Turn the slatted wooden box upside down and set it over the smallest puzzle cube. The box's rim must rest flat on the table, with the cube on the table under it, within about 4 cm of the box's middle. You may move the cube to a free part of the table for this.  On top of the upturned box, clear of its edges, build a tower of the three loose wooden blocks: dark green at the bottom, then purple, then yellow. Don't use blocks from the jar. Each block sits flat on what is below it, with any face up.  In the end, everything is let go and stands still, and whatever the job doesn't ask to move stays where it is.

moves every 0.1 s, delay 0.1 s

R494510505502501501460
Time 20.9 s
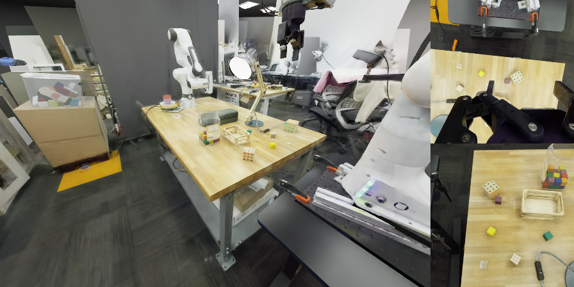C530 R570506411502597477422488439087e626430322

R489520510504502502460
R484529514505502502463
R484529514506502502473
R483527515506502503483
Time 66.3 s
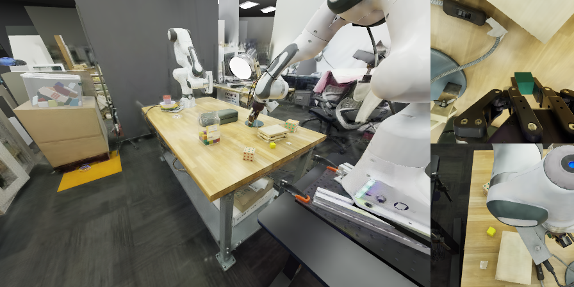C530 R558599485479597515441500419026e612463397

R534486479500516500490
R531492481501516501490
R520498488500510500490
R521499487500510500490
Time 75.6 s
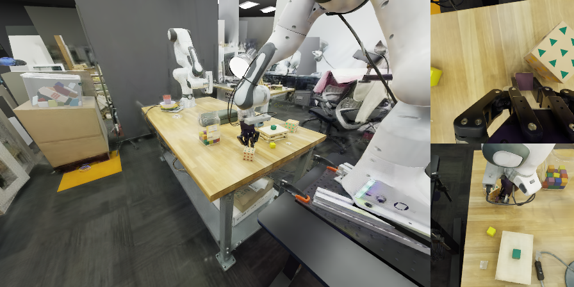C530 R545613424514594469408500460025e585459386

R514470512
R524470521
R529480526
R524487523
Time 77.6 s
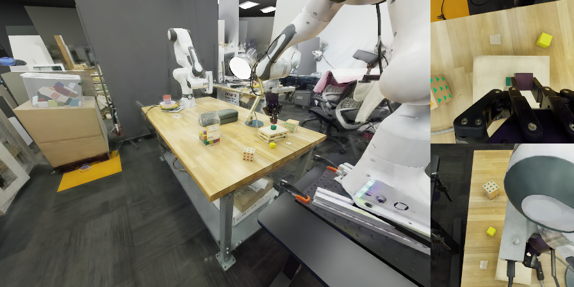C530 R588588466513594468407500462025e602456390

R505503506
R502504503
R500506501
R500508500
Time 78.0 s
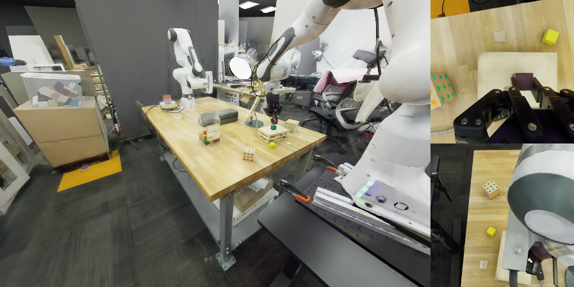C530 R589590468512594468407499462025e603459392

R500507502
R500506501
R500503501
hold
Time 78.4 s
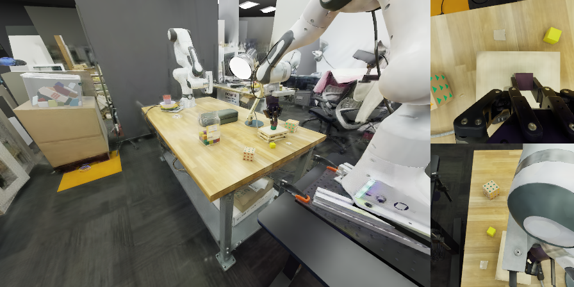C530 R589592468512594468407499462025e603460393

hold
hold
R500500501500500500525
R500499501500500500525
R500498500500500500525
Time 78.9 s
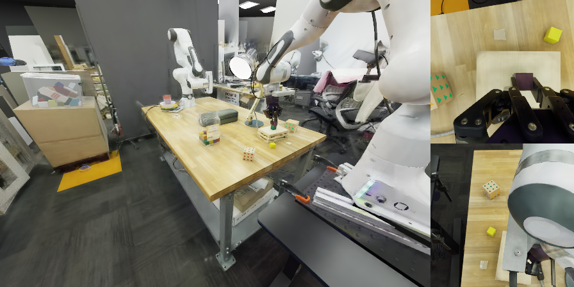C530 R589592468512594468407499462029e603460393

R500497499500500500518
R500486499500500500508
R500476499
R496472487503504500500
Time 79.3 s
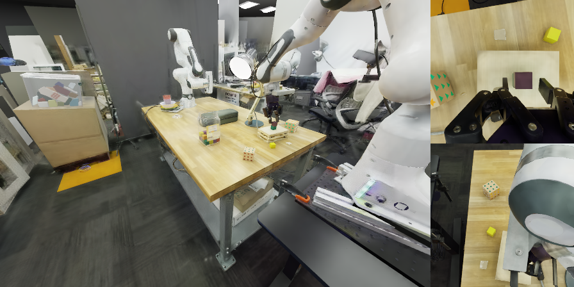C530 R589589469512594469408500462050e603458392

R493477475507507501500
R491495465510509502500
R491507465510510502500
R494513474508507502500
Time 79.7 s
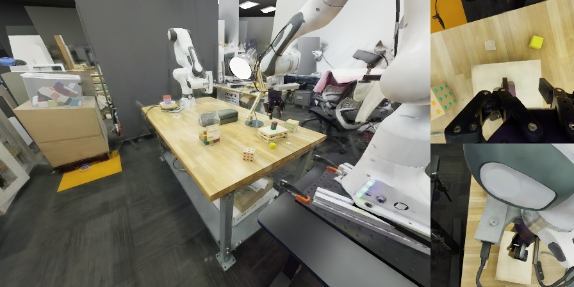C530 R586582459508597477404501473050e604447381

R493513476508507502500
R492512473508509502500
R493513473508507501500
R493513476507506501500
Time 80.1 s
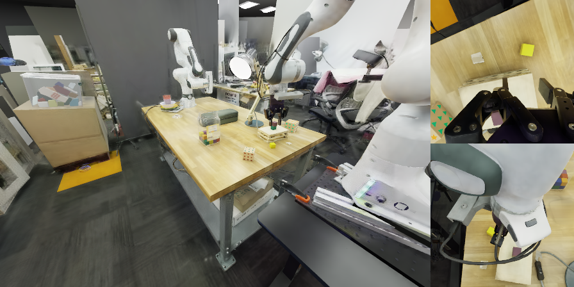C530 R583589448503599488401501484050e604443374

R495511481506506501500
R496510483505505501500
R496508486505504501500
R497507490504504501500
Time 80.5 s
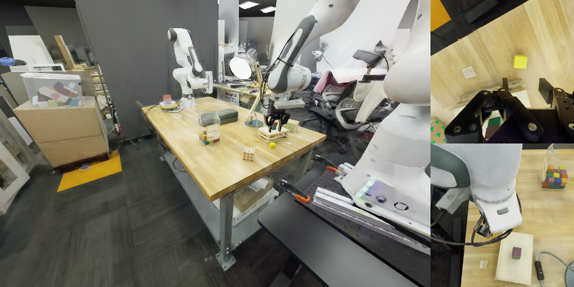C530 R581594441501600496400501492050e603441371

R498507491503503501500
R498506492
R499503496
R499504499501501500500
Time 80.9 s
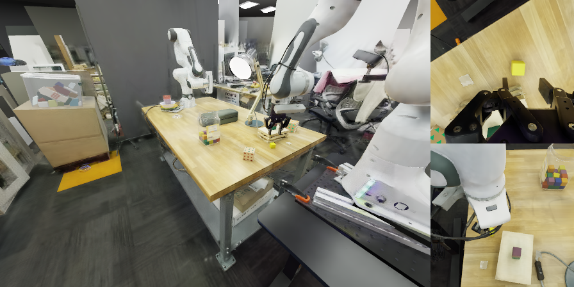C530 R580596437500600499400500495050e602441371

R500505499
R499508498
R500508498
R500505499
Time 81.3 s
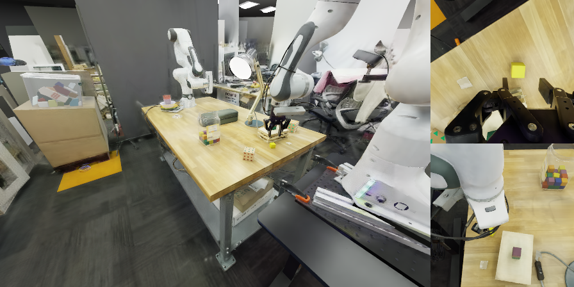C530 R579599437500600500400500496050e601442372

R500502500
hold
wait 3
R500511499
R501520499
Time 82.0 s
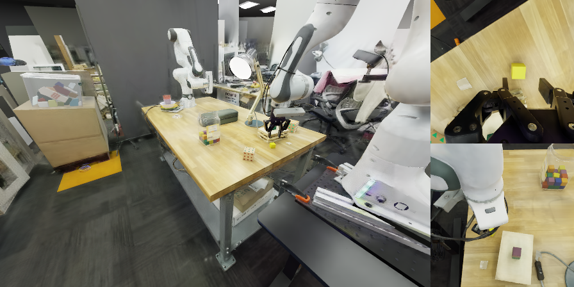C530 R580600437500600500400500496050e600443374

R501518500501499500500
R500514502
R500510501
R500514500
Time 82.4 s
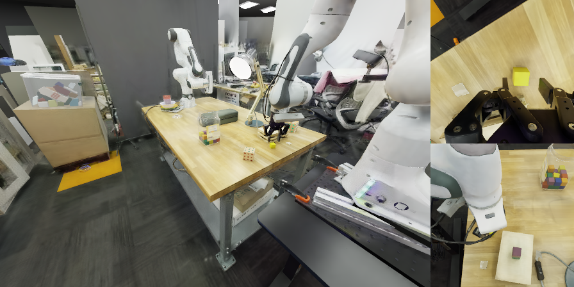C530 R580607436500600500400500495050e599447379

R500513501
R500505501
R500503501
R500505501
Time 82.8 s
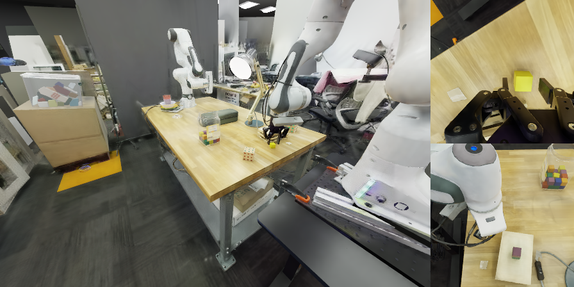C530 R580611437500600500400500495050e597450382

R500508500
R500509501
R500507501
R499504501
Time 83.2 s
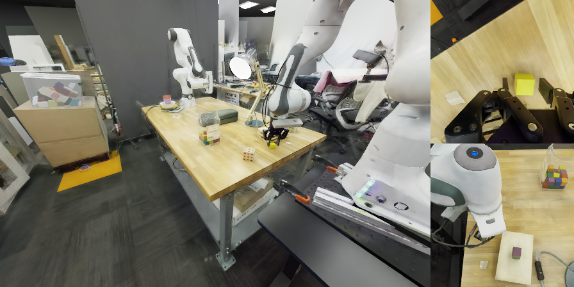C530 R580613436500600500400500495050e597451383

hold
hold
hold
R500500500500499501460
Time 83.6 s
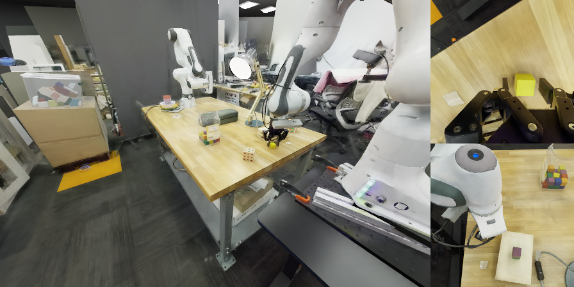C530 R580614437500600500400500495050e597452384

R500501500500499501460
R500501500500500500460
R500500500500500500462
R499499500500500500472
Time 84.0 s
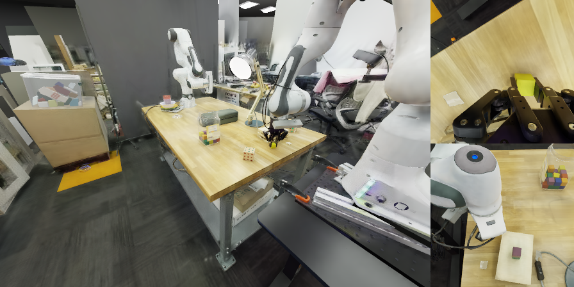C530 R580614437500600500400500495026e597452384

R501499500500500500474
R501489500500500500474
R500479499500500500474
R501463501499499500490
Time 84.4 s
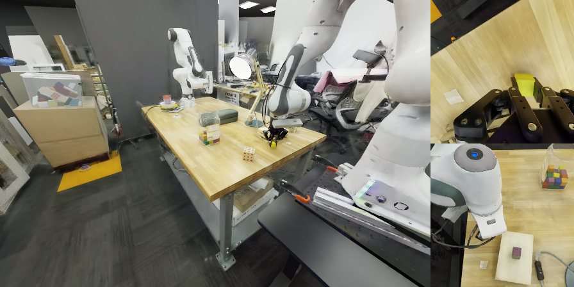C530 R580612437500600501400500495026e598450382

R503456504499498500490
R506455515499495500490
R509459522500492500490
R511466532500490500490
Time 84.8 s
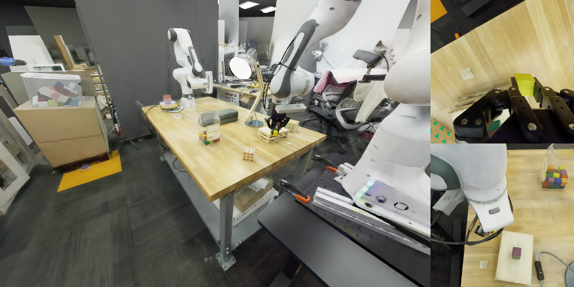C530 R581594442500600501401500489026e603441371

R512469536499489500490
R511476535499490499490
R510482531499491500490
R507490523500493500490
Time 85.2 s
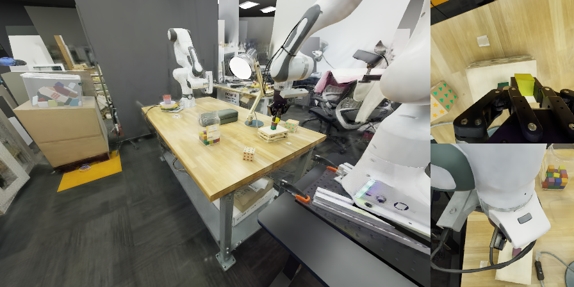C530 R586581456500600501403500474026e607439370

R508495523500493500490
R506498522499493500490
R505500519499495500490
R503506511
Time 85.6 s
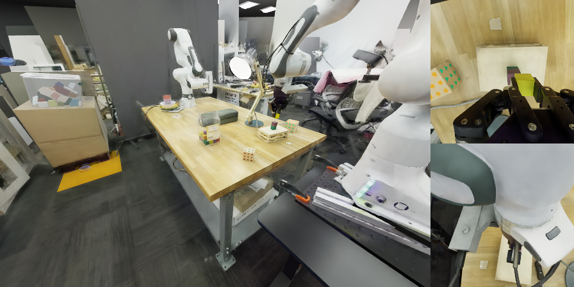C530 R589579466500600500407500463026e607442374

R501511503500498500490
R500513502
R501510503
R501506503
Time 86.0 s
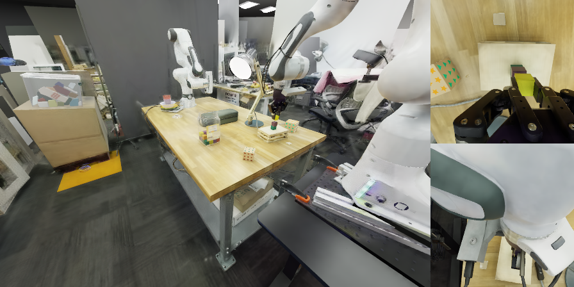C530 R590583467500600500408500462026e607444377

R500506501
R500508501
R500508501
R500506501
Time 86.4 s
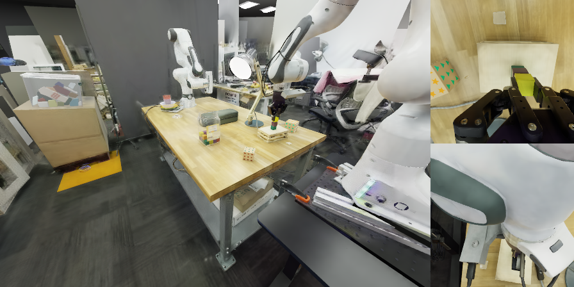C530 R590586467500600500408500462026e607445379

R500503501
hold
hold
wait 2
R501500501500500500540
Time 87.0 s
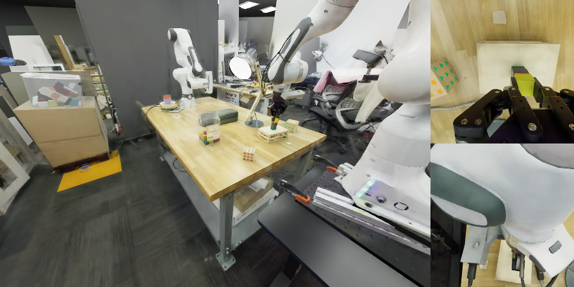C530 R590587468499600500408500462026e607446380

R501500500500500500540
R501498500500500500540
R500496500500500500536
R500485500500500500527
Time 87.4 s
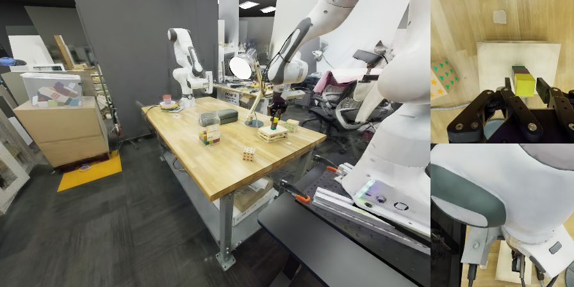C530 R590587468500600500408500462048e607445379

R500476499500500500517
R500468498499500500508
R501468497
R500472498
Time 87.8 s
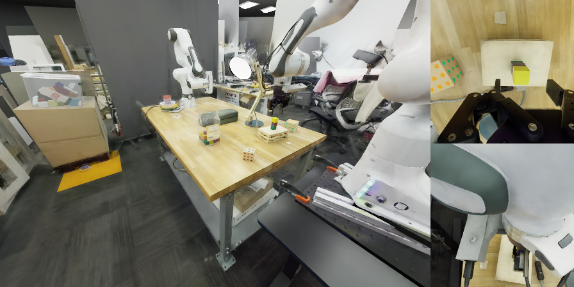C530 R590577468500600500408500462070e608442374

R500475498
R500480498
R500482498
R500489498
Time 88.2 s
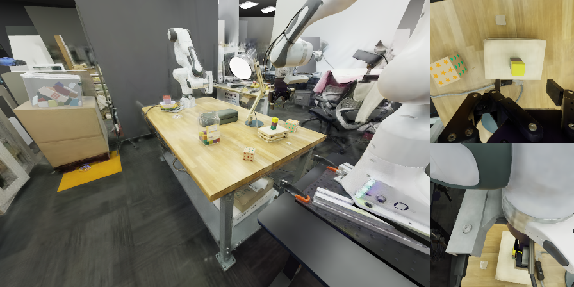C530 R590568468500600500408500462070e609439369

R500496498
hold
hold
hold
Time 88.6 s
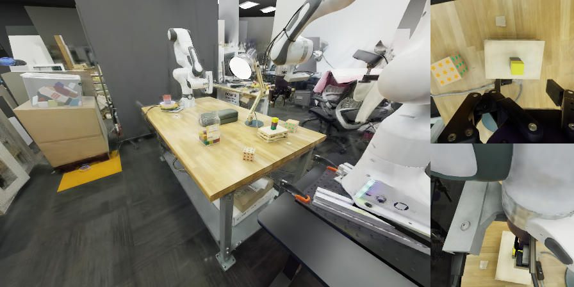C530 R590566468500600500408500462070e609438368

hold
hold
hold
hold
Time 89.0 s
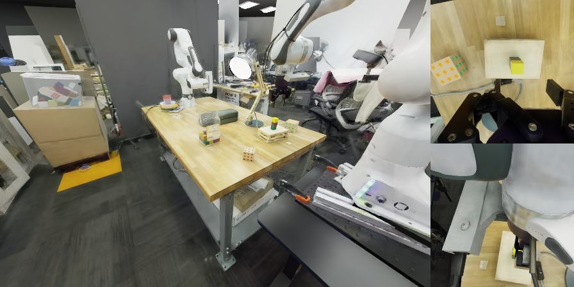C530 R590566468499600500408499462070e609438368

hold
hold
hold
hold
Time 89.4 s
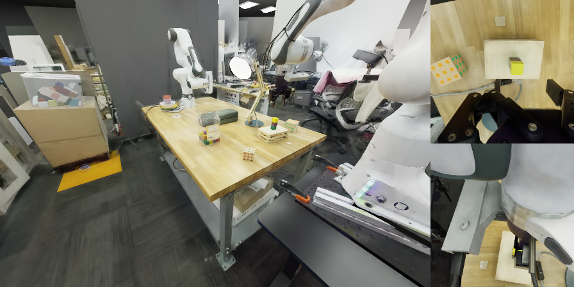C530 R590566468499600500408499462070e609438368

hold
hold
hold
hold
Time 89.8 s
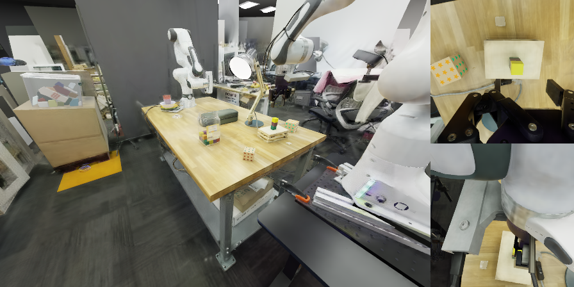C530 R590566468499600500408499462070e609438368

hold
hold
hold
hold
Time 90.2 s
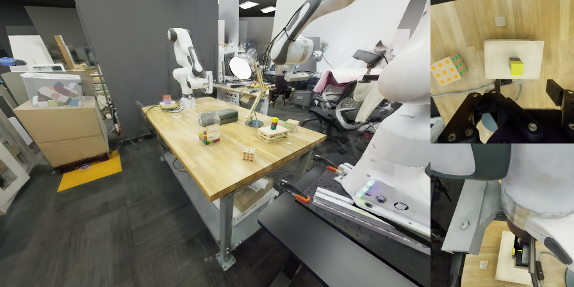C530 R590566468499600500408499462070e609438368

done
